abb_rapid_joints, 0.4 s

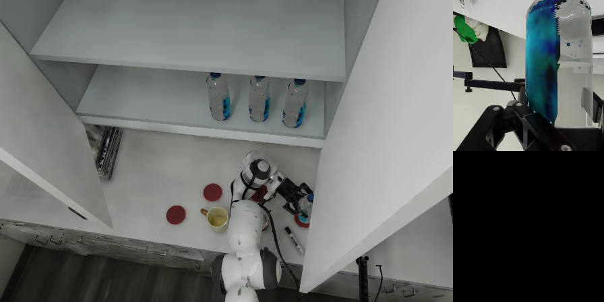R joints 7 59 -15 -60 -45 72 124, 595 -245 132, -60 -75 -30, 79 -62 -3, 65. Camera 148 -2 1408, 49 8 -87, 4 -100 -7
MoveAbsJ [7.1,58.6,-15.2,-59.9,-45.2,72.1,123.9], vmax, fine, tool0;
g_MoveTo 65.1;

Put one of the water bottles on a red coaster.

MoveAbsJ [6.0,60.8,-14.7,-57.8,-43.1,73.4,126.6], vmax, fine, tool0;
g_MoveTo 25.1;
